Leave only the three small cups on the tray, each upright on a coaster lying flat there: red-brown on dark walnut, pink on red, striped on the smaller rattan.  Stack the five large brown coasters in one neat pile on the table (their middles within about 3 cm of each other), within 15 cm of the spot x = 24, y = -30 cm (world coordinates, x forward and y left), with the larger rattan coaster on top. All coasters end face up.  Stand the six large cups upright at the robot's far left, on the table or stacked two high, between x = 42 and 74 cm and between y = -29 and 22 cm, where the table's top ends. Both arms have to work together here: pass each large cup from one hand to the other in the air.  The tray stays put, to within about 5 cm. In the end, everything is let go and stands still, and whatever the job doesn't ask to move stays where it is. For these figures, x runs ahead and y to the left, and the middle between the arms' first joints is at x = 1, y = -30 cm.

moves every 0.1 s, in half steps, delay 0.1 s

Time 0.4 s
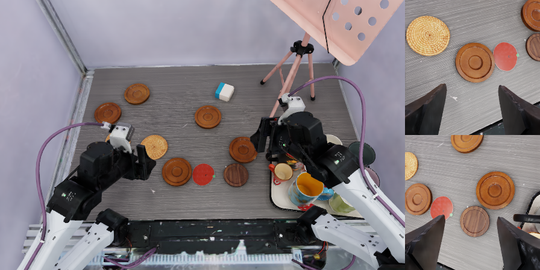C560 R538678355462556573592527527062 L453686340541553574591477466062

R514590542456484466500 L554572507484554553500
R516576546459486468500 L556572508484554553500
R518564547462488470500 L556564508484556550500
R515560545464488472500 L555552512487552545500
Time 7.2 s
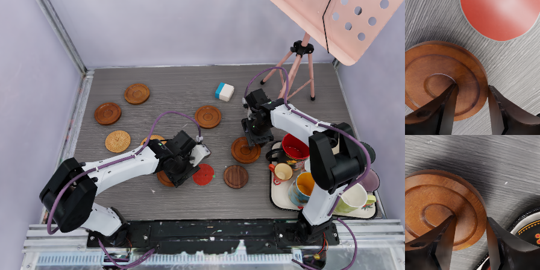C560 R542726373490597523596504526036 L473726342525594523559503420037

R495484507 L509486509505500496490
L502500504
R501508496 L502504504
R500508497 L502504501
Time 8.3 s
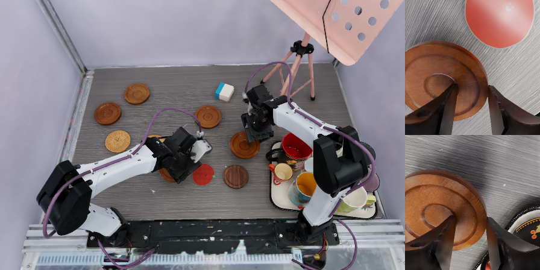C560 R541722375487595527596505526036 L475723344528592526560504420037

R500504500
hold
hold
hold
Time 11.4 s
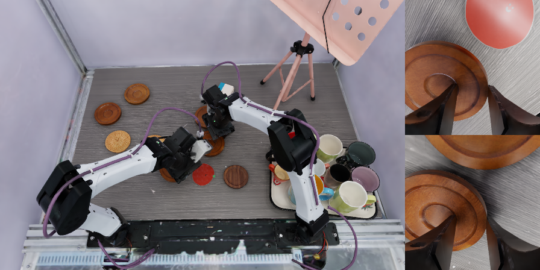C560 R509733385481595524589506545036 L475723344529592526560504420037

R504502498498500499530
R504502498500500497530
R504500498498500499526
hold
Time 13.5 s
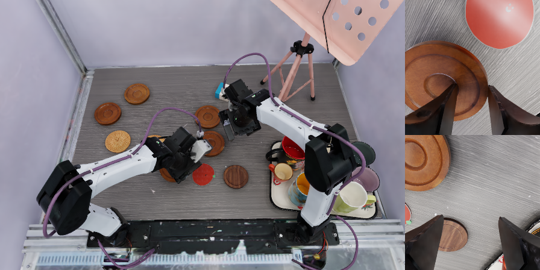C560 R528713375486594531593502536065 L475723344529592526560504420037

R640432445517520497500 L557506551501504498490
R643428437514518498500 L578504570501506498490
R644426433514516498500 L594504585501508498490
R638426431516514499500 L603506590501510498490
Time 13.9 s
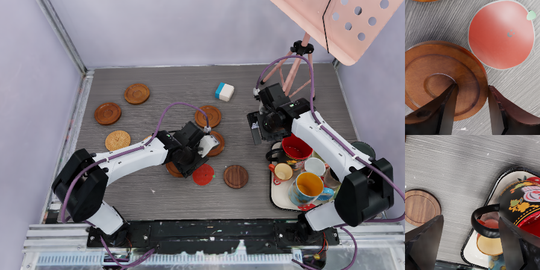C560 R553700364491591541597500523065 L484725352527593525559504420037

R626432433514510500500 L597506584500510500490
R615438435515508503500 L588506573500510500490
R600444446514504505500 L573504560500510500490
R584450454514502505500 L564504548500510500490
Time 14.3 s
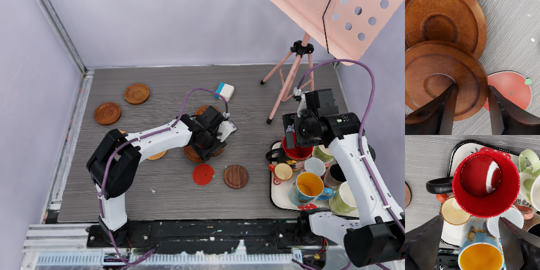C560 R571690356496586550599498512065 L497726365529592526558504419037

R570452464514498505500 L550510536500508500490
R563448474515498506500 L542516527501506498490
R560440481519498504500 L523522512
R556434486523500502500 L514524505
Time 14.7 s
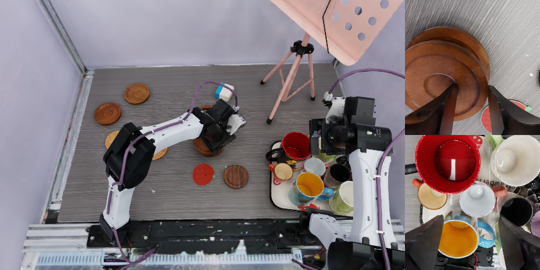C560 R586685348499585553600500503065 L505728372530592526557505418037

R550438489522500501500 L510514503500506500490
R546442494522502501500 L508510499499506502490
R540450499518504498500 L505512496496506502490
R535458506517506497500 L505510496
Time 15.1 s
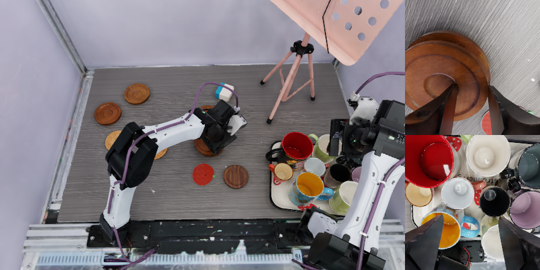C560 R595678344503581558600500496065 L505729372530592526557505418037

R522468511514502498500 L505508496
R512474514511500498500 L505506496
R504476515511496498500 L505504496
R501476516511496498500 L504504498
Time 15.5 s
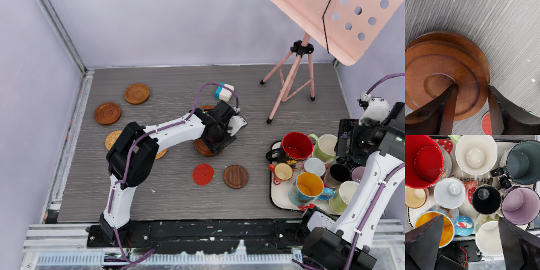C560 R599677343505580560600500492065 L505730372530592525556505417037

R501476516511496498500 L504504498
R503476517511496498500 L502504497
R502480514510496497500 L502504497
R505488511507498497500 L502504497
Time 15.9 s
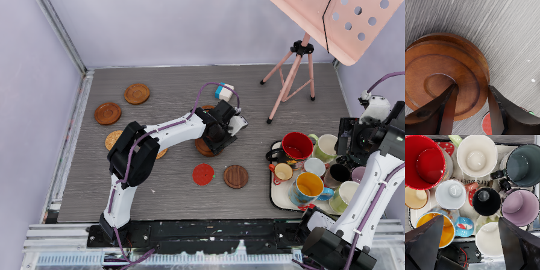C560 R598675344504579561600500493065 L505730372530592525555505416037

R504494508 L502504497
R505496506 L502502497
R504496505
R503498502
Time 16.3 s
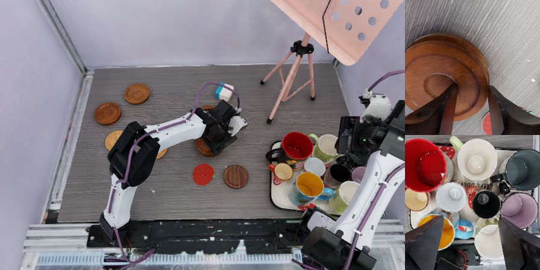C560 R599674345504578563600500494065 L506730372530592524554505416037

hold
hold
hold
hold
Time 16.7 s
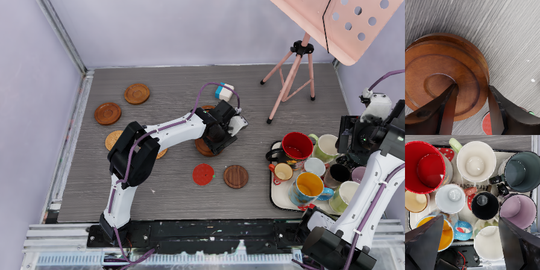C560 R599674345505577563600499494065 L506730372530592524554505416037

L501502498500498500526
L501502498500498500526
L500502500500498500522
L494500505
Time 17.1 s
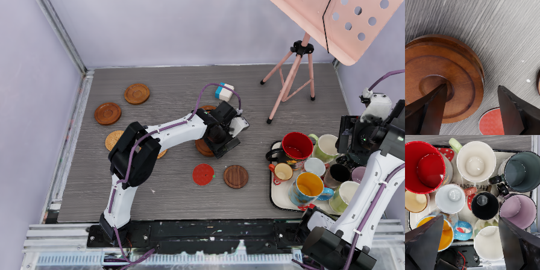C560 R599674345505577563600499494065 L507730371531592523553503415062

L491498509
L491500509
L491498509
L494500505
L494500505
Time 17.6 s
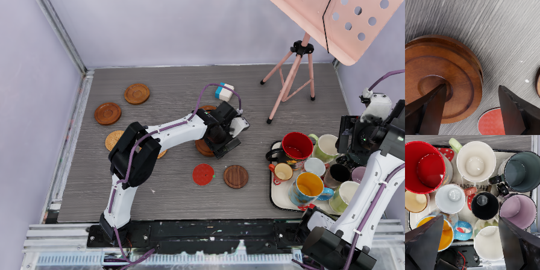C560 R599674345505577563600499494065 L507730371531592523554503416062

L497494508
L503488510
L505472511
L505456513
L488440523498492499500
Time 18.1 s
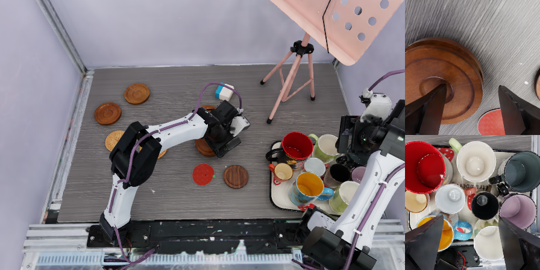C560 R599674345505577563600499494065 L508729372531592523554503416062

L471432531495486497500
L447442570496470492500
L434452603498460486500
L430456622498454482500
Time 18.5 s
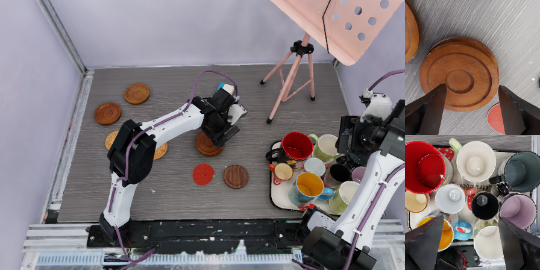C560 R599674345505577563600499494065 L504721380531591527562502421062

L429466626497454480500
L441476610497462483500
L453478594496468485500
L469478571499480487500
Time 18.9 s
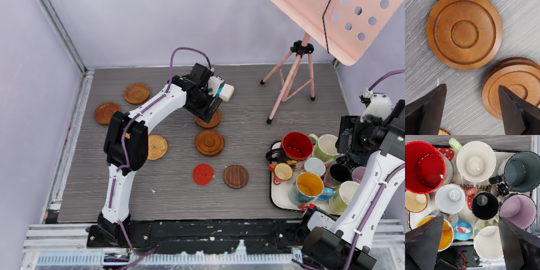C560 R599674345505577563600499494065 L492717402530588537580497440062

L481476558503486490500
L495480528502496494500
L503484510
L507488497
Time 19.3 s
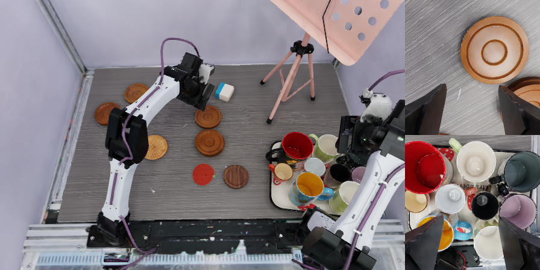C560 R599674345505577564600499494065 L488715411530586541585495448062

L506490495
L505492496
L506492499
L504494498
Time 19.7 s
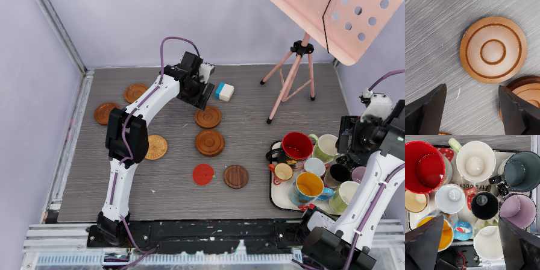C560 R599674345505577563600499494065 L488714411531586541585495447062

L503498500
hold
hold
hold
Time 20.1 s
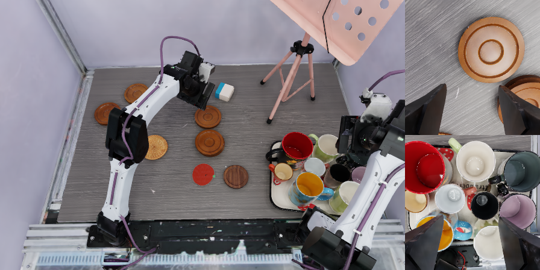C560 R599674345505577563600499494065 L488714411532586540585494447062

L508512516507500497500
L518524533512500494500
L521554542512500494500
L523582543508500496500
L516600529
L508604516499500502500
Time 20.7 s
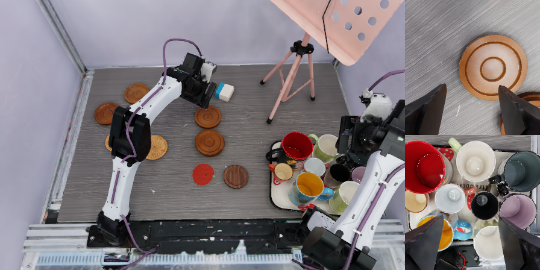C560 R599674345505577563600499494065 L491720416534583544584494447062

L501584498495500504500
L497560493495500504500
L497534493
L497522493
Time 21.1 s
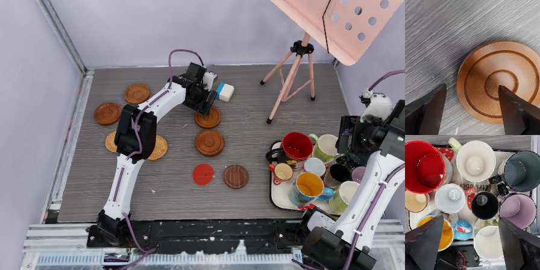C560 R599674345505577563600499494065 L491731416532586541585494447062

L497518493
L497518493
L497514493
hold
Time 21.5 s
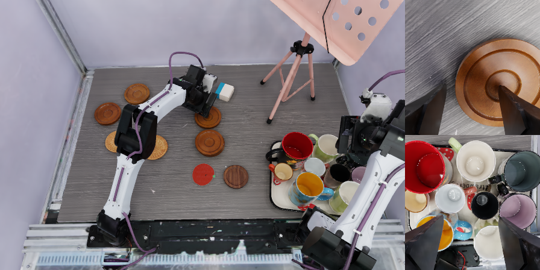C560 R599674345505577563600499494065 L491733416532586540584493447062

L498504496
L496504495
L495504494
L496504492
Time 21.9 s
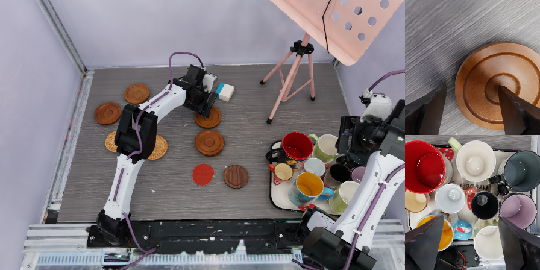C560 R599674345505577563600499494065 L492733417533585541584493447062

L496504492
L496504492
L496504492
L496502492
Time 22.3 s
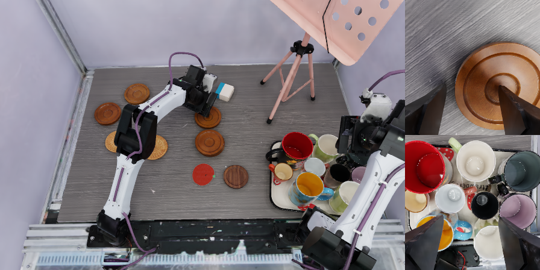C560 R599674345505577563600499494065 L492733417533585541584493447062

L496504492
L496502492496500502461
L496502492496500502461
L493504495498498503472
L488504499498498503488
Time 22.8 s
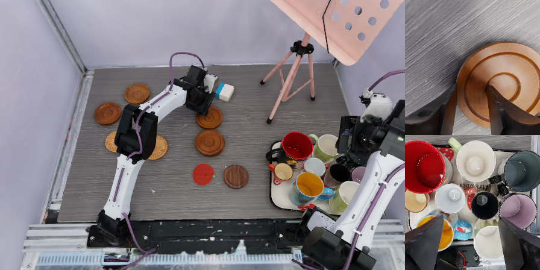C560 R599674345505577563600499494065 L493733416534585541584493446036

L488468499500498503488
L490432500502498501488
L490424500
L495416507503500500490
